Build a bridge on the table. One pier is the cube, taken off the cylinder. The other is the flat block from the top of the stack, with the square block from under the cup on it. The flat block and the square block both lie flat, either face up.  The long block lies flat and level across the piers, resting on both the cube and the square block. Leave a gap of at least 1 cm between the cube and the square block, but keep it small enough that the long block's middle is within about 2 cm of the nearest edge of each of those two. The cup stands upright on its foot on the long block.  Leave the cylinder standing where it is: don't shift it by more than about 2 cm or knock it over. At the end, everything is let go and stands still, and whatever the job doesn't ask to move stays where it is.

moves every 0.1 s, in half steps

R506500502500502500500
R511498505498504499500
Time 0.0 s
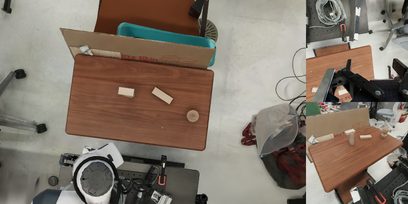C588 R439750215471596497407472525088e461664100

R540500517498518496500
R569500528496530495500
R607514543494546491500
R635528556492556487500
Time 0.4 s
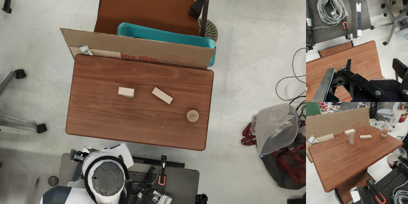C588 R446750218472596499410474535088e460663100

R649556564491562486500
R653580569489566487500
R653602569488566486500
R653614569488566486500
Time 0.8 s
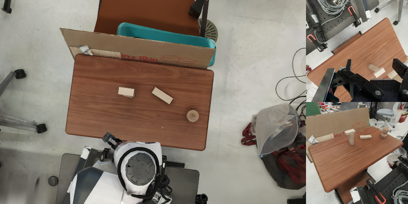C588 R471762227479598504428481567088e461662112

R653618569488566486500
R652618570488568486500
R653616571488568486500
R653616571488568486500
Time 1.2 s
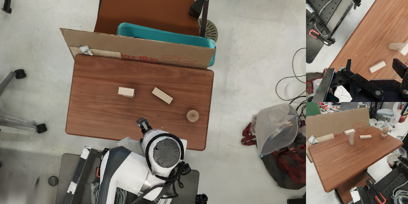C588 R492780235487599506454489588088e467662130

R655618573487566488500
R656620574488566489500
R658620575489566487500
R658622575488566486500
